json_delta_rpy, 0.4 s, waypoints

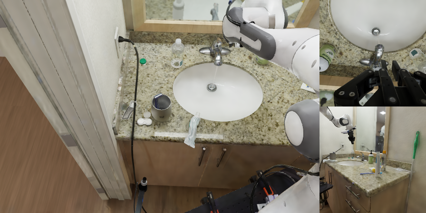R 627 -154 265, 27 -3 -96, 29 95 5, 14. Camera -12 416 1073, 50 -20 -84, -37 -93 0

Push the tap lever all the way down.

{"arm": {"position": {"x": 104.1, "y": -26.0, "z": -51.7}, "rotation": {"roll": -4.0, "pitch": -3.3, "yaw": -9.3}, "grip": 0.00}}
